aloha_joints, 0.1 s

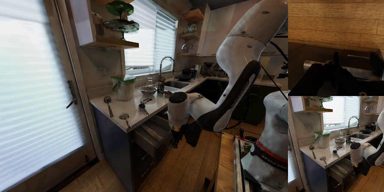R joints 18 6 8 -151 -30 146 52, 353 137 -87, -2 -29 -96, 0 96 -29, 58. Camera 234 582 377, 62 -69 -37, -74 -67 1
[0.306, 0.105, 0.146, -2.641, -0.520, 2.549, 0.910, 0.65]

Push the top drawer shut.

[0.320, 0.219, 0.086, -2.490, -0.739, 2.556, 1.092, 0.65]
